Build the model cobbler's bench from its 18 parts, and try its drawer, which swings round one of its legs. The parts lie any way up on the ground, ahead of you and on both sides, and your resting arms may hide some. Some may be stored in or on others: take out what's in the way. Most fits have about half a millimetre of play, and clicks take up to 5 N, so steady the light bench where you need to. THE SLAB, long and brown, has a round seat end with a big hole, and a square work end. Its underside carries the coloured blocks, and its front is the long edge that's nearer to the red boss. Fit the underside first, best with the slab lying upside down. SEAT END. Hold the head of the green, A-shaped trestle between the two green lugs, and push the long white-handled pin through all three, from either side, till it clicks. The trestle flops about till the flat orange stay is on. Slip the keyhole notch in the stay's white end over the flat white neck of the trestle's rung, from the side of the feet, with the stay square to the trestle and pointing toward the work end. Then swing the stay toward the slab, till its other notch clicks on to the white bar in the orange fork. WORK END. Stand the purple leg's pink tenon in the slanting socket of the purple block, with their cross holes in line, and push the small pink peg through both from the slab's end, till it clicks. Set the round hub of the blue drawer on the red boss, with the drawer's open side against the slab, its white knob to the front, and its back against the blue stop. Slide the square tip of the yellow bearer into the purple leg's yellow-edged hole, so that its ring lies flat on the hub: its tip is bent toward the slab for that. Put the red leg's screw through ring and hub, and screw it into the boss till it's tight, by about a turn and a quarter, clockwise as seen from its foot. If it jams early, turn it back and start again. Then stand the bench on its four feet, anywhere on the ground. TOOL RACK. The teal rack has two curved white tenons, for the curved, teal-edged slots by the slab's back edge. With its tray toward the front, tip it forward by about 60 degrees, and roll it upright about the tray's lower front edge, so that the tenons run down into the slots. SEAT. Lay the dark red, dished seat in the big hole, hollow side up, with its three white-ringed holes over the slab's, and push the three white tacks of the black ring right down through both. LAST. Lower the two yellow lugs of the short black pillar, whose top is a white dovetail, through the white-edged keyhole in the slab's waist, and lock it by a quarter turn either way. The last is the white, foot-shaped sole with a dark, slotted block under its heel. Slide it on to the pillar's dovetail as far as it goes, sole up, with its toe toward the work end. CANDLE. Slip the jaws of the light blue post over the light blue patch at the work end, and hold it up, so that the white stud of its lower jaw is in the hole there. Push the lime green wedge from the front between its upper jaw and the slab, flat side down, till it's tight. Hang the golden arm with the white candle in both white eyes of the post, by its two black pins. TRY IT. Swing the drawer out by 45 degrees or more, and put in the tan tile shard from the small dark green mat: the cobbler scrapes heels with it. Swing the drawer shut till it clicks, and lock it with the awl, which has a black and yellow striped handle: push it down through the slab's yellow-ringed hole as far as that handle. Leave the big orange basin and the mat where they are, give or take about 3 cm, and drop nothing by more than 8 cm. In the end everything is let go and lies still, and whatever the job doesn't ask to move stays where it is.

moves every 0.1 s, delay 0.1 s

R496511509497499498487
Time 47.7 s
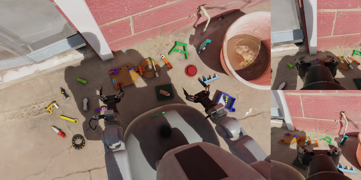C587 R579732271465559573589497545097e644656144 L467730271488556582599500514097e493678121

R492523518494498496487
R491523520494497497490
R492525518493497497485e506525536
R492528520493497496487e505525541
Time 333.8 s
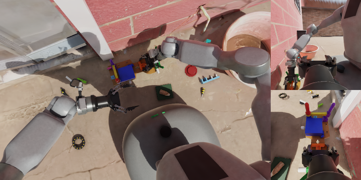C587 R510767303452587486471499596060e606645276 L507673253597518518519492402084e413591184

L508484493490494484505e494523481
L508484493492494484500e494527477
L508483493493493483505
L509482494493494483500
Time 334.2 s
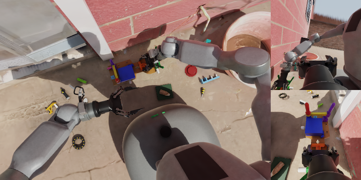C587 R510767303452587486471499596060e606645276 L509667250597501525524477406088e412598179

L509483492493494483505
L509483493493494482500e498523486
L506490494496497489500e499518487
L502496498499499497500
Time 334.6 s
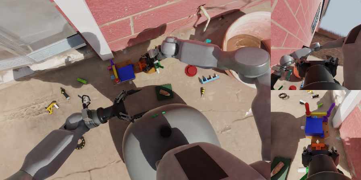C587 R510767303452587486471499596060e606645276 L513661248593482533525462411093e411605176

L500497501
hold
hold
hold
R514486505497502507490
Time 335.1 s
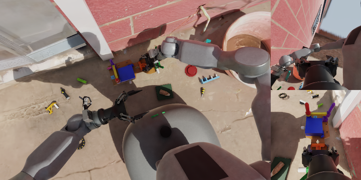C587 R510767303452587486471499596060e608645275 L513661248592481534525461411093e411606174

R528471509493503513490
R541467515492505515490
R541468515492506515490
R534466507491505515490
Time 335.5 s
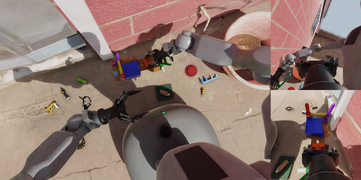C587 R520755305436574481475503597060e621643274 L513661248592481534525461411093e411606174

R530465504492505515490
R527464501492505516490e536503483
R525465498492505516490e533506481
R521463496492505516490
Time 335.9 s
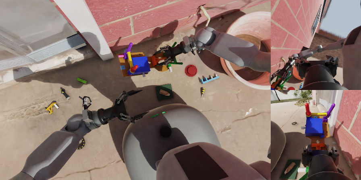C587 R531741305420555477479510597060e636642268 L513660248592481534525461411093e411606174

R517461493492505516490
R514462487492504516490
R513462484492504516490
R509461480491504516490
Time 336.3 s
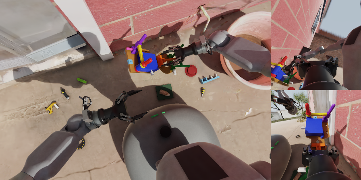C587 R537725301408532477482517597060e646643261 L513660248592481534525461411093e411606174

R507461477491504516490
R503460472492503516490e522505476
R501460470492503516490e522506475
R496457468492504517490
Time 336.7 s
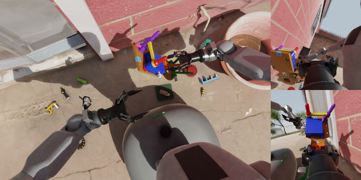C587 R539709292402507480482524595060e655644253 L513660248592481534525461411093e411606174

R494457466492504516490
R492459460492503515490
R490459458492503515490
R488460456492502515490e511510475
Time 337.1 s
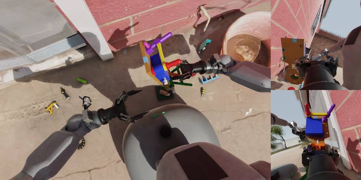C587 R536692278402483487482530594060e662645245 L513660248592481534525461411093e411606174

R486461456492502515490e508515474
R484461458493503515490
R482460457493503515490
R481463454493502514490
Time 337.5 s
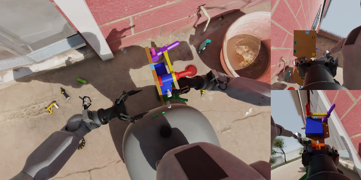C587 R531678263407463494480535592060e665649236 L513660248592481534525461411093e411606174

R481464453493501513490e497525469
R488478469495500508490e498520474
R496488491498500504490
R500496503
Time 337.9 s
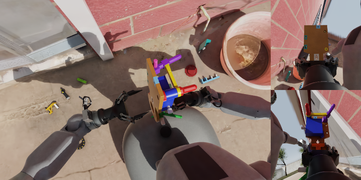C587 R525667248413450499477539589060e664656228 L513660248592481534525461411093e411606174

hold
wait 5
L507498503501500499500
L513496505
L515495505501500498500
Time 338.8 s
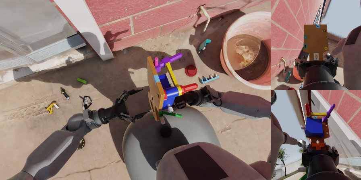C587 R525667249413450499477539589060e664656229 L514660249592480534525462411093e411606175

L510497503e500511497
L508499502e500512492
L506498503
L507498503
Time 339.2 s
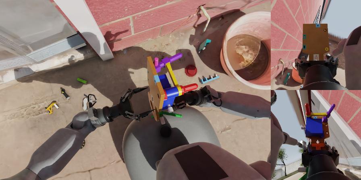C587 R525667249413450499477539589060e664656229 L518659250592479534524462411093e411609175

L508499502
L508499501e500508496
L508499501e500510494
L504499502
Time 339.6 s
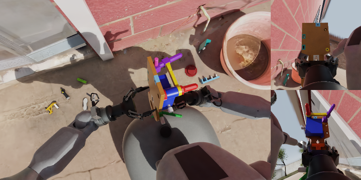C587 R525667249413450499477539589060e664656229 L521658251592479534524462411093e411611176

L501499501500500500460
L500501500499500500460
L500501500499500500460
L500499501500499499460
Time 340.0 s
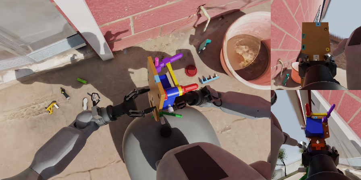C587 R525666249414450499477539589060e664656229 L522658251592479534524462411072e411612175

L500499501500499499460
L500499501500500500460
hold
hold
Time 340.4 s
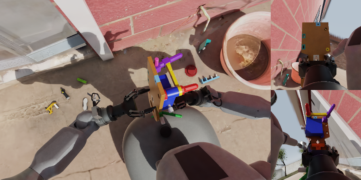C587 R525666249413450499477539589060e664656229 L522658251592479534524462411072e411612175

hold
hold
R500501500500500500514
R500501500500500500512
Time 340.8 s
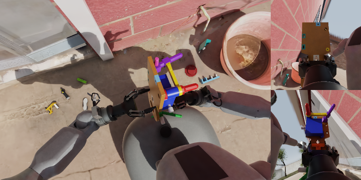C587 R525666249414450499477539589060e664656229 L522658251592479534524462411072e411612175

R500501500500500500511
hold
hold
hold
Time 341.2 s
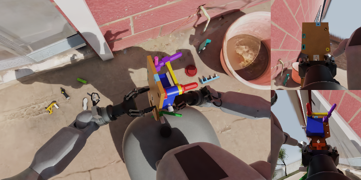C587 R525667249414450499476539589071e665655228 L522658251592479534524462411072e411612175

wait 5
R513508500
R526515501
R528519502e510498480
R528519503e509501475
R530517505 Le500507492
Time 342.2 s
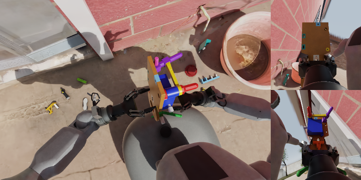C587 R534672248414450498476539589071e667655224 L522658251592479534524462411072e411612175

R527516506 Le500508491
R520518509506499493500e508493491 L498508505500500503490
R515519513511498487500e510488495 L500517509500502508490
R516516521514498486500 L499521512500503510490
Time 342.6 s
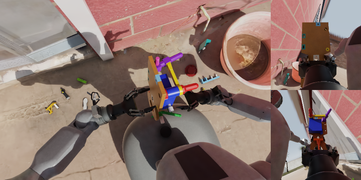C587 R543679249411455495476536590071e669653220 L522660252593482533524463410072e412613174

R516517518514497486500 L499520512501503510490
R515518518514497486495 L499520512501503510490
R515518517514497486495e508486502 L499520512501503510490
R515517517514497486494e507488500 L499520512501503510490e502506507
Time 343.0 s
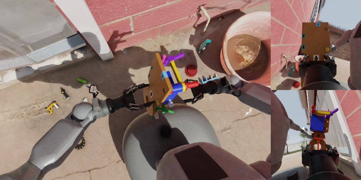C587 R549687255404475484478522595069e673646223 L522668256596495528525468409072e412613179

R515516519514498486500 L499521512500503509490e502506507
R515516519514497486500 L499519514501502509490
R515516518514497486500 L499520513501502510490
R515517517513497486495 L498518514501503510490
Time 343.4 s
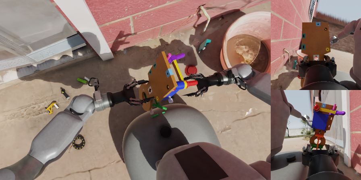C587 R554694261403499477477508597065e675641224 L522676261597508523525472407072e413613183

R515516516513497486495e504489501 L499519513501503509490
R513515516514497486495e504491500 L498520513501502509490
R513513517514497487500 L498521512500502510490
R513513516514496487500 L499520513500503510490
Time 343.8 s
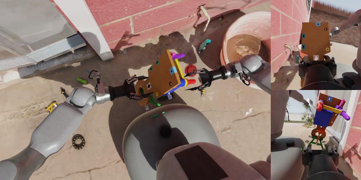C587 R560703267406524475473495596060e677636225 L522684265596521519524477406072e414612189

R514514517513496487500 L499519514501503510490
R513514516513497487495 L499521513501502510490
R513515516514497486495 L499520513501502509490
R513514515514496486494 L499520512500503509490
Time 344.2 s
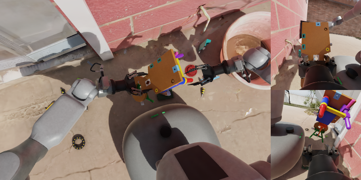C587 R566710274414546477466484593057e678632227 L521692270593535515522481404072e416611196

R513513515513496487500 L498520514501502510490
R513514515513496487500 L498520514501502510490
R513515515514497487500 L500520513500503509490
R512514515514497487500 L500520514501503509490
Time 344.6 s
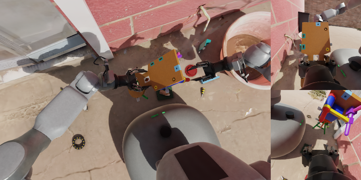C587 R572717280427566484457474587053e678629228 L521700274587547510520485403072e419610203

R512514513513496486500 L499520514501502509490
R511514514513496486494 L499520513501502509490
R511514514513496487494 L500520513501502510490
R510515513512496488494 L500520514501502510490
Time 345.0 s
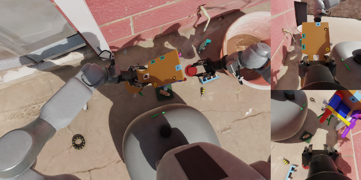C587 R579725287444582495447468579050e678629229 L521708278581559507517489402072e423609211

R510515513512496487500 L500520514501502509490
R510515513513496487500 L499521513501502509490
R509515512513496488500 L499520513501502509490
R509515512513496487495 L501520514501502509490
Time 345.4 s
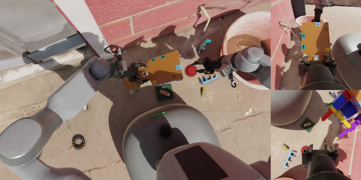C587 R585732293461592509437466569046e677631230 L520716283572570504513492401072e428608219

R509515512513496487495 L501520514501502509490
R507515511512496488494 L500520514501502509490
R509516511512496487500e492519500 L500520514501502509490
R509516512512496487500e491521499 L501520514501502509490
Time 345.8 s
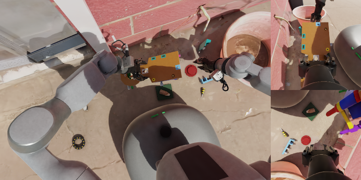C587 R592739301482594528425468558040e674637231 L520724288560580502509496401072e436608227

R507517511512497488500 L501521513501502509490
R509518511512497488500 L501521514501502509490
R511519510512497487500 L501522513500502509490
R512519511512497487494 L502522512500502509490
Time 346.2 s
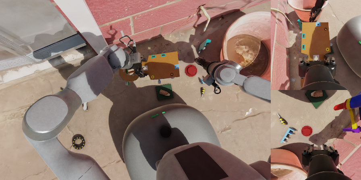C587 R597745307498589545417474549039e670645231 L519732293549587500505498400072e444609234

R510519512512496487494 L501522511501502509490
R511519512512497487494 L501522512501502509490
R511519512512497487500 L502523512501502509490
R512520512512497486500 L503524511500502509490
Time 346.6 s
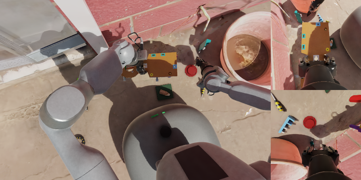C587 R601751312510580559411481541033e666651231 L518738297537593500500500400072e452610240

R513520513512497486500 L502525510500502509490
R506513506506498493500 L502517506500500505490
R506512505505499494495e490516492 L502514503500499502490e502519498
R509508511508498492495e487519490 L502515502e500522496
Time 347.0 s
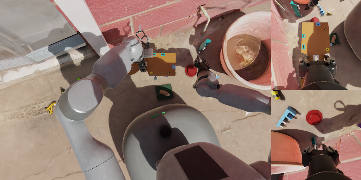C587 R605757316519568570407490535032e660659231 L518745301527596499496500400072e460613244

R509514507507499492500 L506514501500499500490
R506507505505500495500 L505509502
R504506503504500496500 L506508500
R504504505504499496500 L504510498
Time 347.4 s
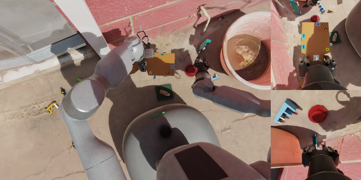C587 R608760319524560576406496533028e656664228 L518748302525597499496500400072e461617244

R504506505504499496500e492512490 L504511498e496519494
R504504506504499496500e491513488 L504510499e496520494
R505506504503500496500 L505509499499497498490
R505504506504500496500 L504508500
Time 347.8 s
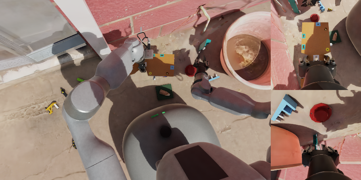C587 R610763321526553580405501531028e653668226 L518751301525597499496500400072e461621243

R504503505503500497500 L504508499
R501502502 L506506498
R500499502e498504494 L506505499
R500498502e499503494 L505504499
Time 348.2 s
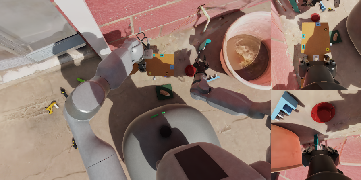C587 R611764322528551582405503531028e651670225 L518752301525597499496500400072e461622243

L505504498e497510496
R500499502 L505504498
L505504498
L502502499
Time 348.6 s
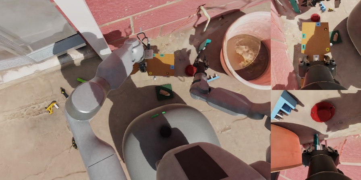C587 R611764322528551582405503531028e651670224 L519752301526597499497500400072e461623243

hold
hold
hold
hold
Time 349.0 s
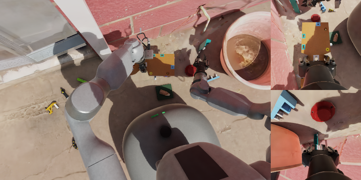C587 R611764322528551582405502531028e651670224 L519753301526596499497500400072e461624242

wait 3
L500507499
L500512499
L501513499
L501509500
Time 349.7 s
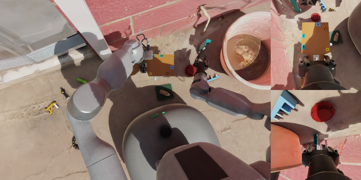C587 R611764322528551582405502531028e651671224 L519755301527596499498500400072e461626242

L500507501
L499508500e500511496
L500508500e500513495
L502505499
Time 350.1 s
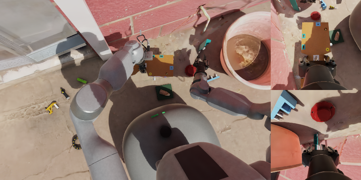C587 R611764322528551582405502531028e651671224 L519759301526597499497500400072e462629241

L501503501
L500505501
L501504501
L502501500
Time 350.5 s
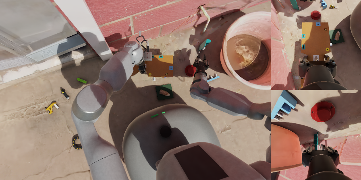C587 R611764322528551582405502531028e651671224 L519760301526596499498500400072e463632241

hold
hold
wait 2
L501501500500501500515
L501501500500500500515
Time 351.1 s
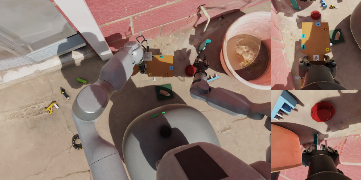C587 R611764322528551582405502531028e651671224 L519760301526596499498500400072e463632241

L501501500500500500513
hold
hold
hold
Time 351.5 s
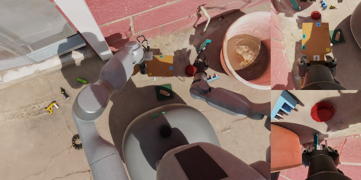C587 R611764322528551582405502531028e651671224 L519760301526596499497500400086e463632241

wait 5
R504508512 L498493500
R508516524 L496486500
R509511520 L496488501
R508509516500501500500 L495480501
R505511516e490507498 L493469500
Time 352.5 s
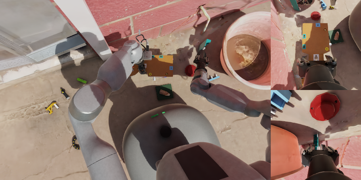C587 R613768329527551582405502530028e648672226 L518757301526597499497499400086e460629241

R506508516e491507496 L493470504
R506508512 L498485502e491497496
R505509512 L502497499e495505496
R505506512
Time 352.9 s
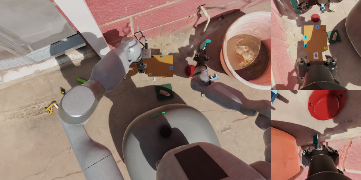C587 R615772334527551582405502530028e644675226 L516749301526597499497500400086e456624240

R504503509
R502502504499500501472 L499498502
R500500502499500501472e499502496 L499499502
R501498502500500500482e499502496
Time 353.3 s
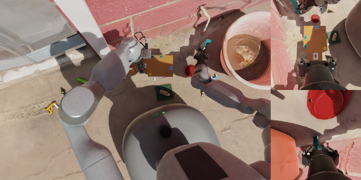C587 R616774337527552581405502530003e642675227 L516749301526596499497500400086e456625239

hold
R498499501
hold
R499494501
R499490501
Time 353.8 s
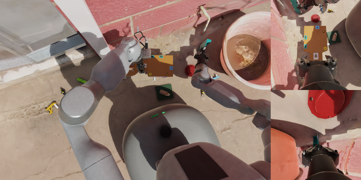C587 R616773337527552581405502531004e643675226 L516749301526596499497500400086e456625239

R501482500
R502479500
R501479501
R501487501 Le497506497
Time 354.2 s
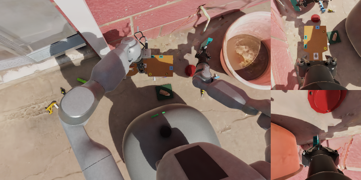C587 R616767337527552581405502531004e646673226 L516749301526596499497500400086e456625239

R501490500 Le497506496
R502490500 L502500499
R502489501
R502491501
